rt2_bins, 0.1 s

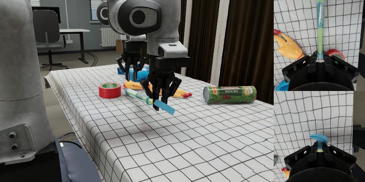R 377 -324 87, 0 0 -100, -99 14 0, 15. L 420 -34 102, 0 1 -100, -99 14 0, 21. Camera 25 -843 337, 44 84 -32, 89 -46 1

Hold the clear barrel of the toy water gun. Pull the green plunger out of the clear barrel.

0 128 128 124 128 128 128 254 127 126 126 128 128 127 72
